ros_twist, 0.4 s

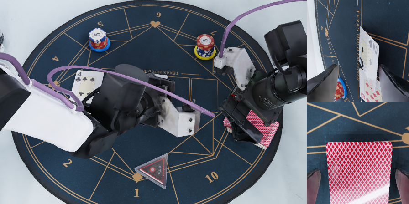R 313 -155 25, 24 47 -85, 87 -49 -2, 85. L 364 39 55, 70 -51 -50, -56 3 -83, 44. Camera -127 16 731, 56 2 -83, 4 -100 0

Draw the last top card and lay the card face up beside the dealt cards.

right_twist: {linear: {x: 0.003, y: 0.001, z: 0.001}, angular: {x: 0.01, y: -0.01, z: 0.00}}
right_gripper: {position: 0.086}
left_twist: {linear: {x: -0.002, y: 0.000, z: 0.000}, angular: {x: 0.01, y: 0.01, z: 0.00}}
left_gripper: {position: 0.045}
